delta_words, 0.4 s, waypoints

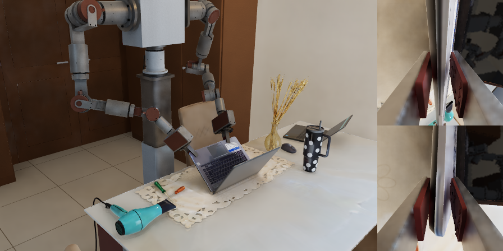R 27 734 1575, 70 70 -12, 53 -63 -57, 16. L 210 728 1739, 13 74 -66, 51 -62 -59, 15. Base. Camera 882, 0 34 94, 100 0 0

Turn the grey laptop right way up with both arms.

R left 11 down 18 away 12 tipnear 1 tipright 1 close 6 L left 11 down 19 away 12 tipnear 1 close 6
